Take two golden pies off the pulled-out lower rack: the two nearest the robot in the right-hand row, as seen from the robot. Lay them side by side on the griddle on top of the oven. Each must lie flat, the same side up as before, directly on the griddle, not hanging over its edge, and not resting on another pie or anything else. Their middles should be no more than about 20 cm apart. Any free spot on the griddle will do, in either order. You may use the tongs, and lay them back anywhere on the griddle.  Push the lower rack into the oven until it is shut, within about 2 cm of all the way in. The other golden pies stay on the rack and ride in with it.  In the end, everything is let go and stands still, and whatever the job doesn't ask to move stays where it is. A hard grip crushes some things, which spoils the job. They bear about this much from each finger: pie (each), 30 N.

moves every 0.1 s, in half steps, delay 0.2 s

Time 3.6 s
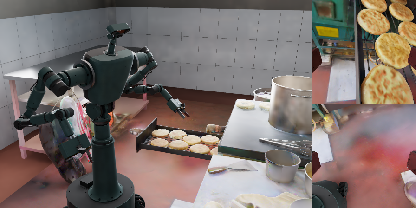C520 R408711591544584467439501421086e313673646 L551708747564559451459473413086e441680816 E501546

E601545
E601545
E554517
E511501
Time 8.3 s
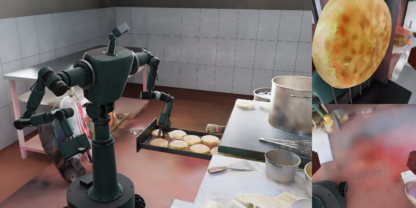C520 R408711591544584467439501421086e313673646 L505728702474569432476427436086e493691817 E520554

L499482496490500503488
L497490490490500503488
L493494485490500503488
L492494480489500505488
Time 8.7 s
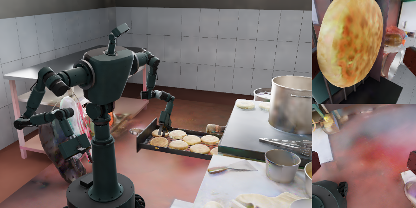C520 R408711591544584467439501421086e313673646 L505725702473564428478423440075e493691819 E520554

L498504492495500504488
L501510502498500501488
L501506502499500498488
L500502500500500500488
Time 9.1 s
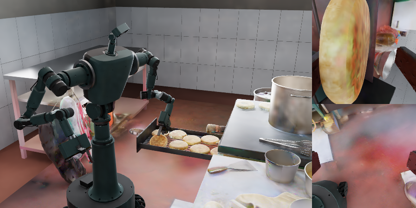C520 R408711591544584467439501421086e313673646 L504724699471559425480419445057e493691819 E520554

L500500500500500500488
L500500500500500500488
L499498498500500500488
L500500500500500500488
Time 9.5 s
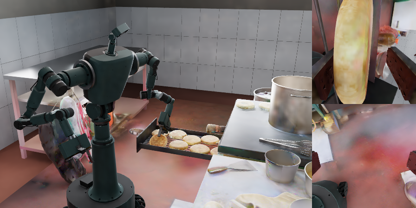C520 R408711591544584467439501421086e313673646 L503725699471559425480419445040e492690820 E520554

L500502500500500500488
L500500500500500500488
L500498500500500500488
L500500500500500500489
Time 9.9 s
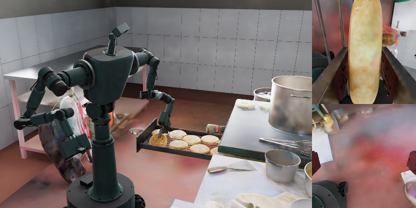C520 R408711591544584467439501421086e313673646 L504725699471559425480419445023e492690820 E520554

L500500500500500500490
L500500500500500500491
L499500498500500500492
L500500500500500500495
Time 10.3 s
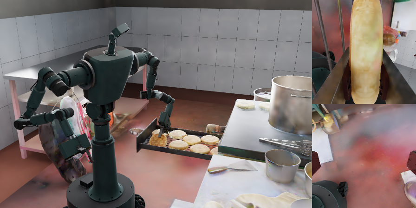C520 R408711591544584467439501421086e313673646 L504725699471559424480419445016e492690820 E520554

L500500500500500500504
L501490504498500501500
L503478510496500501500
L504476511494500502500
